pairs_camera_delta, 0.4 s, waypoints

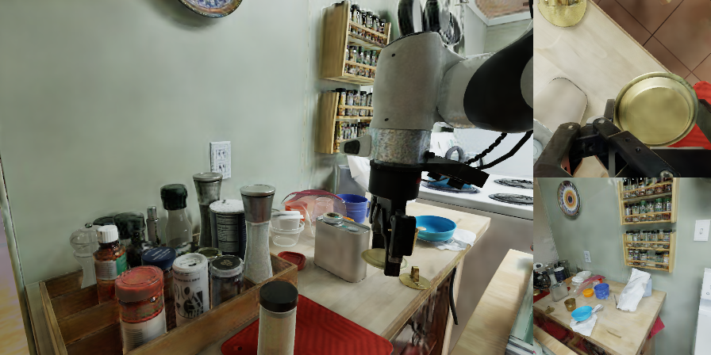R 196 139 466, -3 98 19, -13 19 -97, 74. Camera 321, 1 -98 -20

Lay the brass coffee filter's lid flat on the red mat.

position x=-90 y=+35 z=-47 rotation rx=+0.7 ry=-3.1 rz=-1.5 grip=-40
